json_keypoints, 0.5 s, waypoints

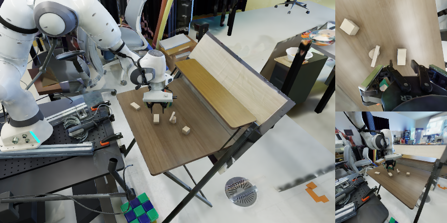R 582 -26 63, -1 0 -100, -94 34 1, 57. Camera 316 -894 891, 26 69 -68, 94 -35 0
{"arm": {"points": [582.6, -25.9, 183.0, 617.9, -38.8, 62.7, 545.8, -12.9, 63.2]}}

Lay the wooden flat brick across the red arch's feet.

{"arm": {"points": [574.2, -23.7, 185.8, 610.5, -37.1, 65.9, 537.8, -12.2, 65.7]}}
